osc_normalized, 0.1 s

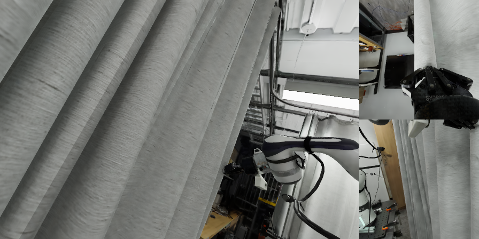R 562 -384 501, 82 1 -57, -2 100 0, 4. Camera 200 439 474, 66 -72 20, -73 -55 41

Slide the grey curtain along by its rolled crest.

[-0.016, 0.092, 0.000, 0.000, 0.000, 0.000, 1.00]
